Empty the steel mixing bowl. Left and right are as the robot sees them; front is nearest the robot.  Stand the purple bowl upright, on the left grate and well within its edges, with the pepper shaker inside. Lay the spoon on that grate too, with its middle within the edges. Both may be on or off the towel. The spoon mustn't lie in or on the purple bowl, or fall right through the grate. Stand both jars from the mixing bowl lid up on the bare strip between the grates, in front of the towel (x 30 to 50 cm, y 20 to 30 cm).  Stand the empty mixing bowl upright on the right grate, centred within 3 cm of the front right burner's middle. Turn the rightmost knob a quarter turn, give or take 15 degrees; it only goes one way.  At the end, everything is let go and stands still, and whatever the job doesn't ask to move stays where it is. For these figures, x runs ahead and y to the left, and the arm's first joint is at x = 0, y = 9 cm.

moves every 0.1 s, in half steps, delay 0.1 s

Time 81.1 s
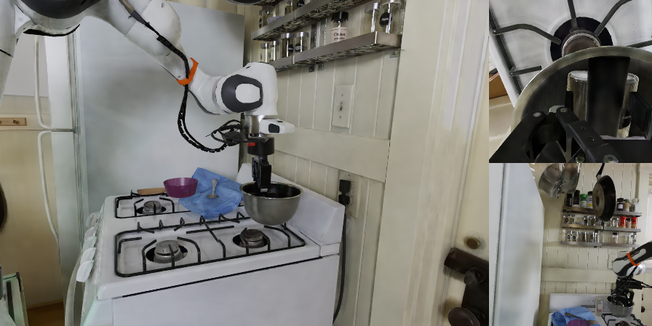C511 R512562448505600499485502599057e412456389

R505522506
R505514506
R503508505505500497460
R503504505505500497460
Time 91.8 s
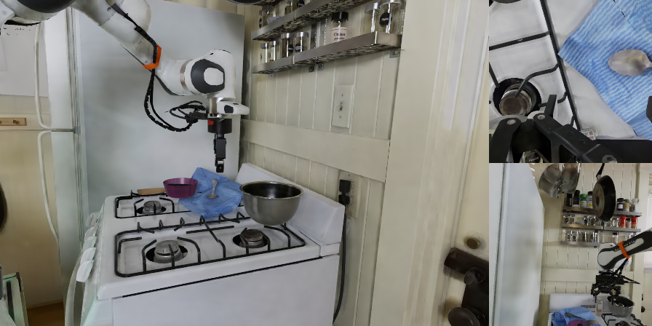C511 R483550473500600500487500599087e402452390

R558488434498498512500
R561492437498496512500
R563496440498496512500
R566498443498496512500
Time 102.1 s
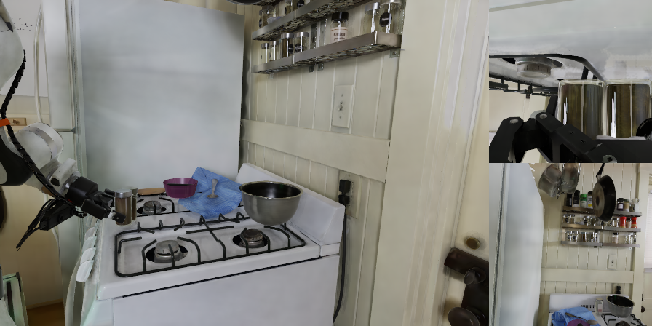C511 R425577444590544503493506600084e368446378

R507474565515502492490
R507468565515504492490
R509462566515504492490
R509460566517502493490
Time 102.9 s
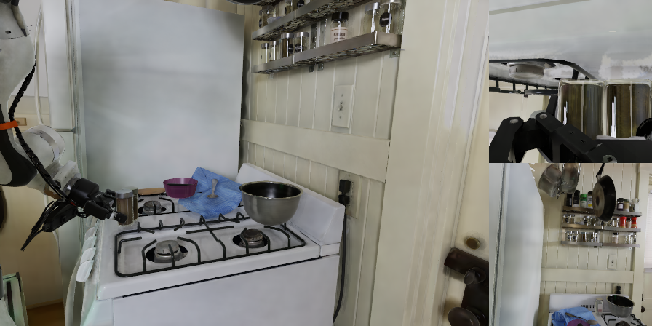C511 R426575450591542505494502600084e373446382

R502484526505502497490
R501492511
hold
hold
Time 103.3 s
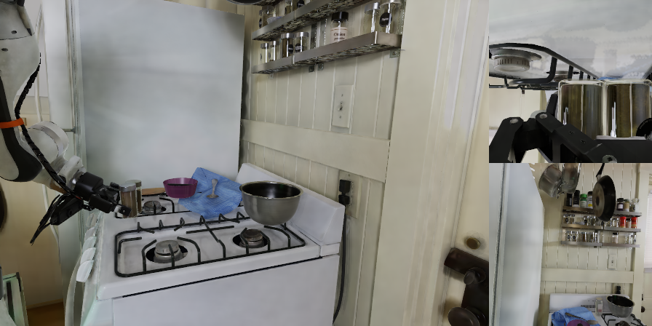C511 R426573452591541505495500600084e374446383

R499500496
hold
hold
hold
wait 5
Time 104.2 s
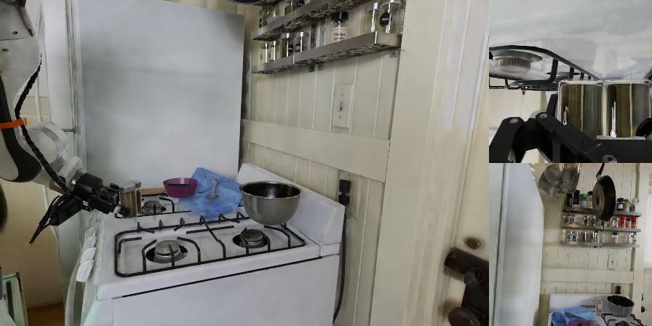C511 R426574452591541504495500600084e375446383

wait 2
R500508500
R500520500
R500528500
R498538499
R496540501
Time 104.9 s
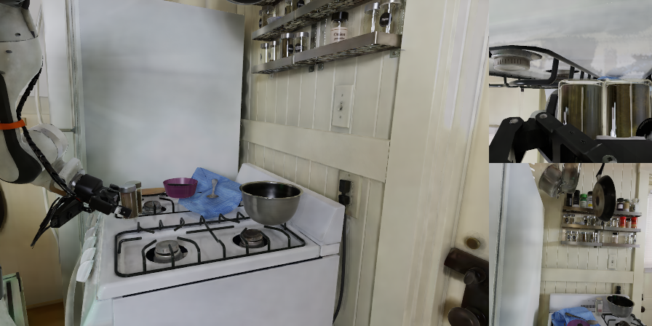C511 R427575451592539506494500600084e378447385

R495538503
R496530505
R498522508
R498516508
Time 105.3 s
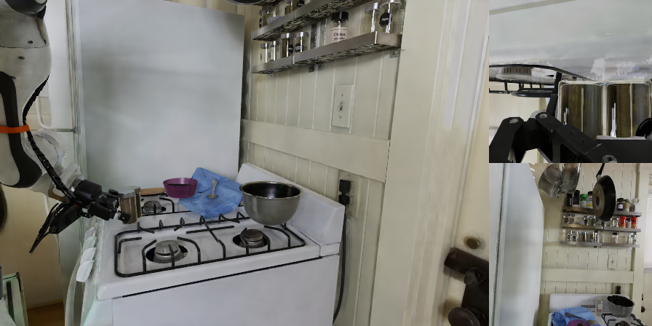C511 R426578451592539506493500600084e382448388

R500512508
R500510506501502504514
R501510504
R501508503
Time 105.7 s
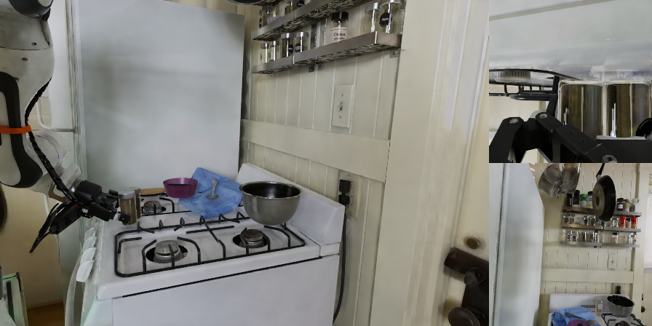C511 R426578452592540506494500600087e383448389

R500508500
R498508499
R496508499
R496506499
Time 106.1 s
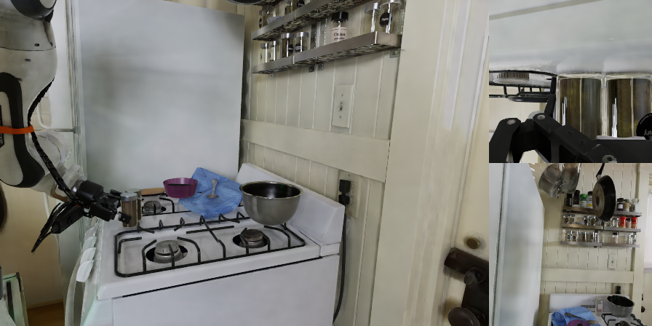C511 R427579452591540505495500600087e384448390

R496504499
hold
hold
R485490500
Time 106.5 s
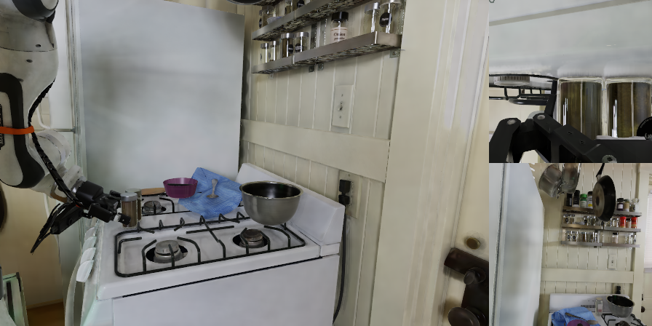C511 R426579452591541505494500600087e384448390

R473482498
R461474496
R452464493
R444446493
R439430494
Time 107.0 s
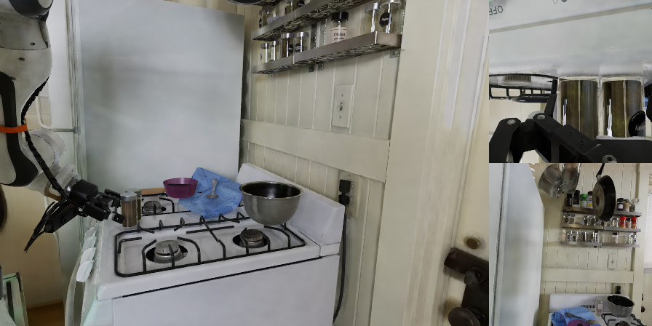C511 R420578452591542505495499600087e378448387

R445400494497498503500
R455374497497498510500
R485352500497494522500
R515338500499490531500
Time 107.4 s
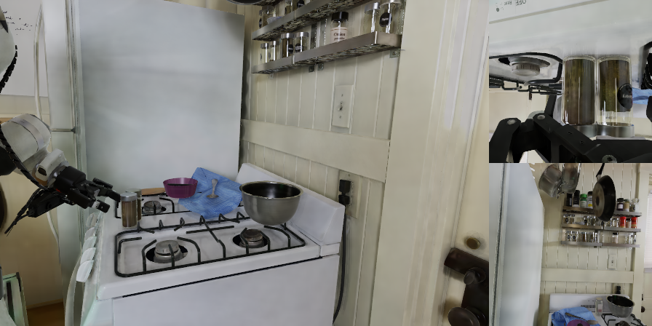C511 R412567452588548500498502600087e364447371

R552366501497486537500
R573404500492482539500
R563450492491482531500
R568480492486482531500
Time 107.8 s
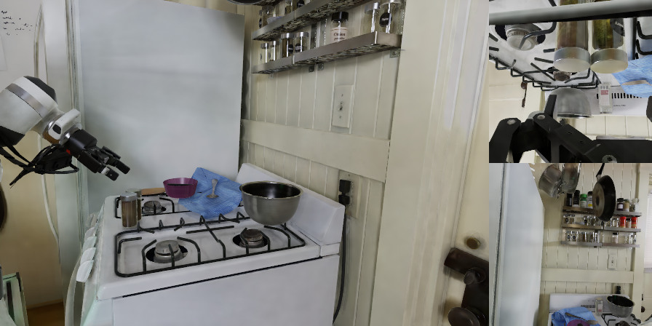C511 R421548454578562503493504600087e355449349

R568494496483482535500
R555496498484484531500
R564492503484482533500
R569488513483482535500
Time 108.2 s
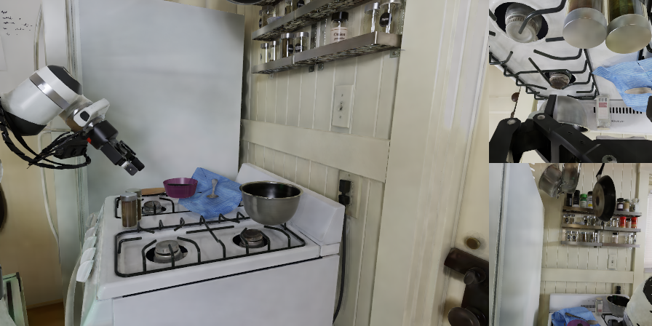C511 R431547453569573503486509599087e359448347

R560490514486484531500
R569490519486484533500
R575494523483482535500
R570494524484482531500
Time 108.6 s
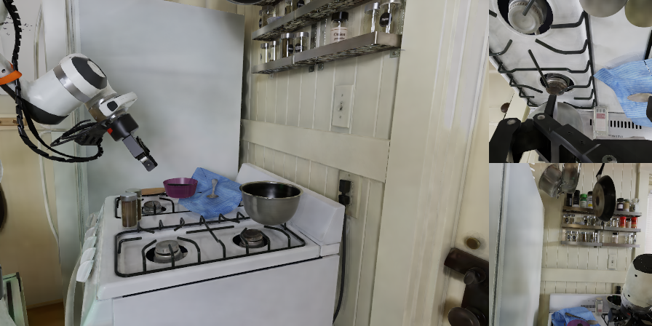C511 R443545453555583501477514596087e366446350

R577496528486484531460
R581498529487484529460
R589500530484484531460
R566500524489488524460
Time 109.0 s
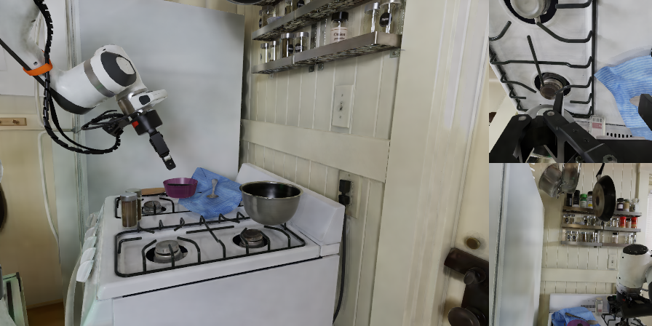C511 R455545456544590499468516594062e373445357

R570502526487488521469
R572502524487488521478
R583500523487488523487
R567498519490492518500
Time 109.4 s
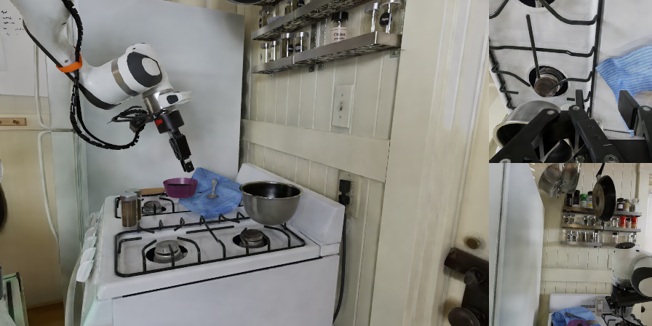C511 R466545458536593497463518591035e381444366

R573500522490492518500
R575504523490490520500
R584504526489490522500
R569502521492492519500
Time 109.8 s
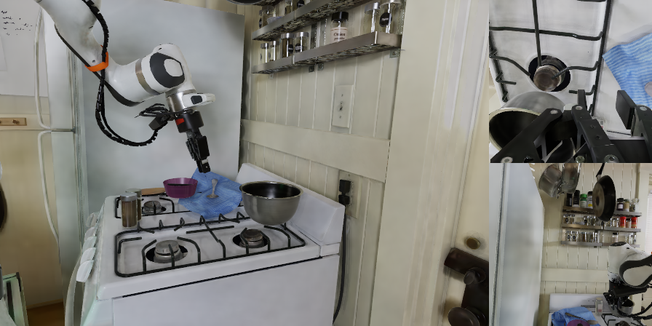C511 R475546460531595494460519590035e387445373

R572502524492490519500
R575502527492490520500
R585502528491488522500
R568500525492492519500
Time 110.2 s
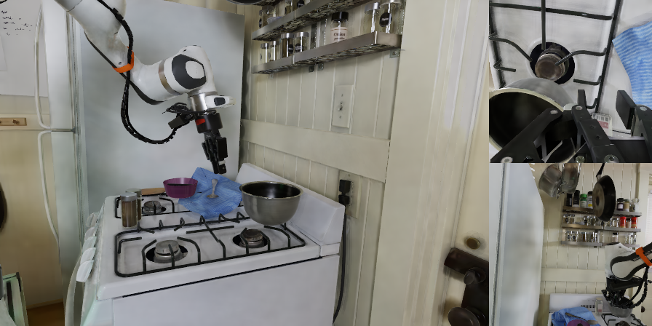C511 R488547462524597490455520587035e395448383

R570502526494492519500
R563502526494490519500
R561500527494490519500
R557500524497492518500
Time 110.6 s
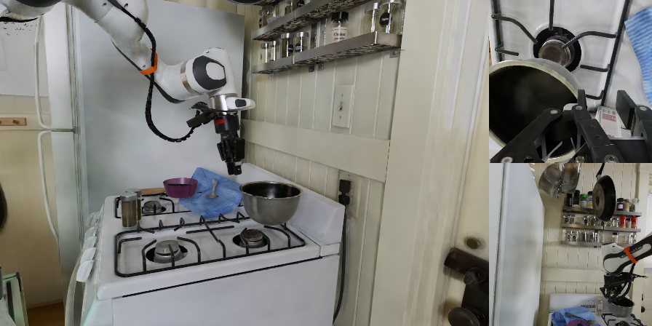C511 R497548464518597487452521585035e403452390

R547500523497492516500
R539500523500494515500
R530498520500494513500
R524496518500494513500
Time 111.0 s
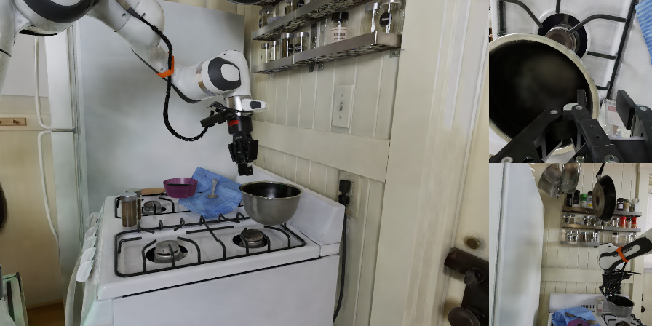C511 R503548466515598485450521584035e408456395

R521494515501494511500
R517494514501494511500
R517496514503494511500
R515496513503494511500
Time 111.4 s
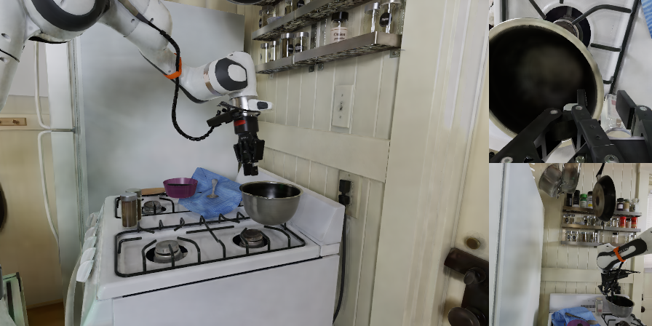C511 R507548466514598483449521583035e411458398

R509496513503496511500
R503496511503496509500
R496496511503496509500
R495496509503496509500
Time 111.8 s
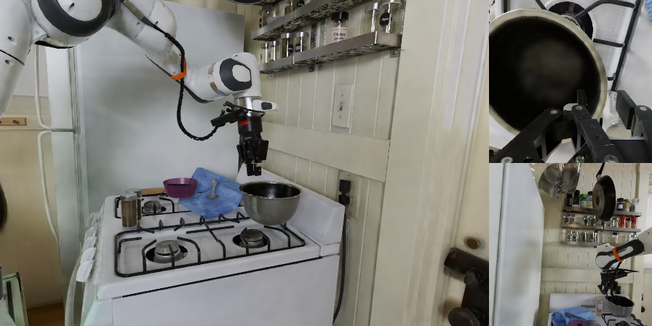C511 R508549467513598483449521583035e412459399

R493494508505496510500
R493494508506496508500
R496494507504496508500
R497496503
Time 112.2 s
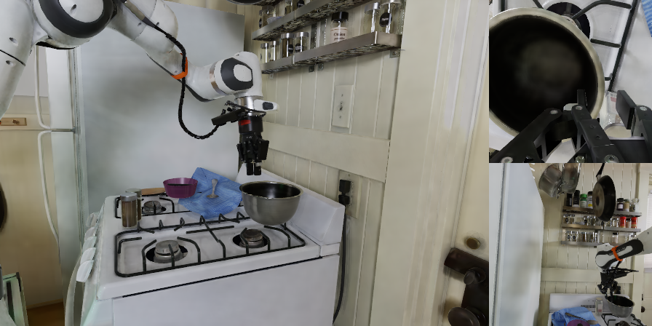C511 R508548468510598484447519583035e413460399

R497500503
hold
hold
hold
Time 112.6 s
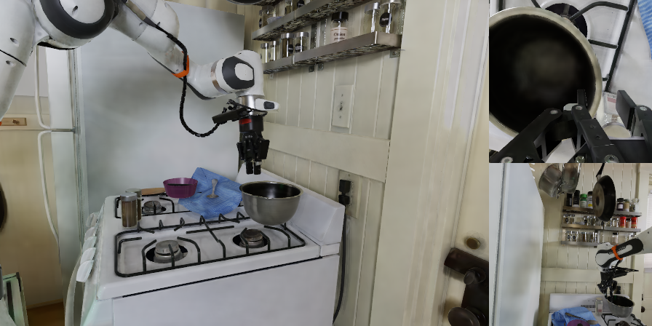C511 R507548468509598485446517582035e414460399

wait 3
R501514496
R504530493
R505544491
R507554490
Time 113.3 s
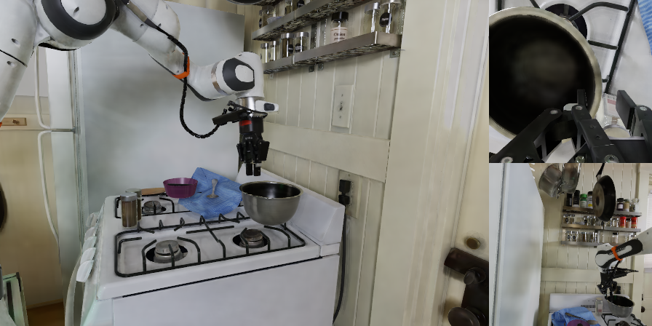C511 R508551467508598484446518582035e414461399

R506552494
R506546495
R503538497504500495500
R503532497504500495500
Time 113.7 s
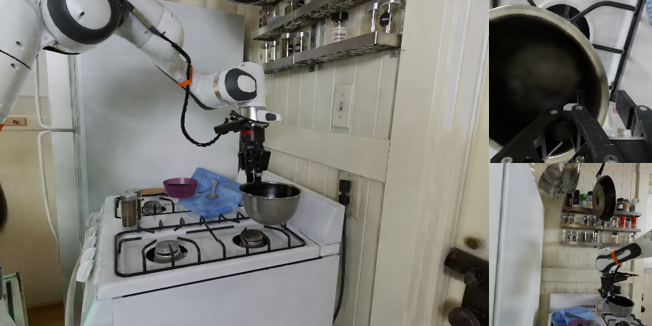C511 R508557466507598483446518582035e416462400

R501522496504500495500
R501516498504500495500
R500510500504500495465
R500506500504500495465
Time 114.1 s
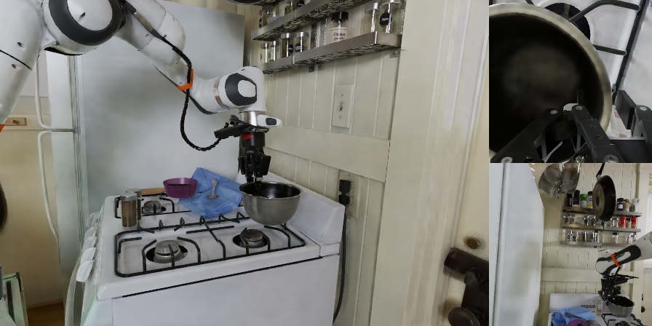C511 R508559466507598484446518582032e416462400

R500506500504500495468
R500506500504500495477
R499504497502500494487
R497502495501500496493
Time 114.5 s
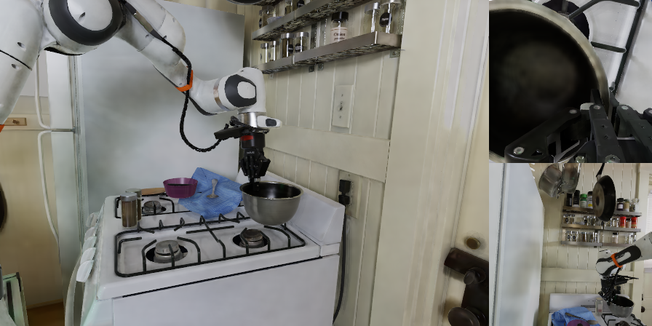C511 R509560467508599485446517582007e416462400

R497500495499500496493
R497500495499502497493
R497502495
R499502496
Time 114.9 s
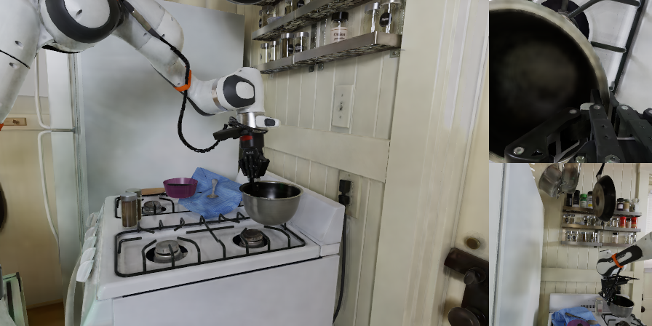C511 R509560467510599486446517582007e415461399

R499502496
R499500496
R497478495
R495456494
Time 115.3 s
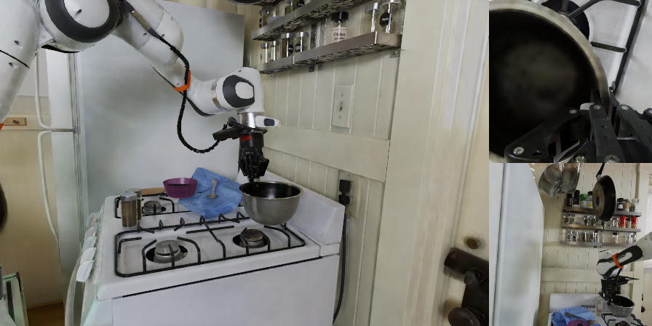C511 R509560466510598485447518583008e415461399

R471444485
R444436477
R435438474
R416450466
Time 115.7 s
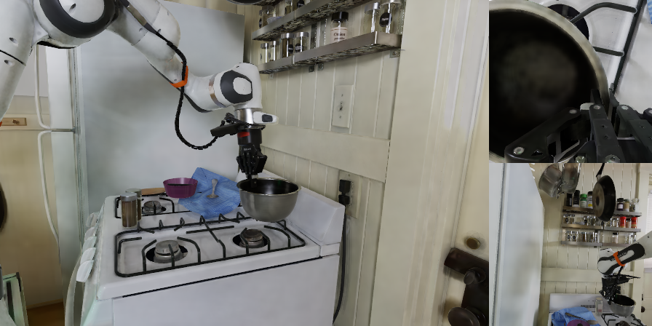C511 R503555465510598486447517583008e411457395

R408462459
R403474455
R401478455
R402478459
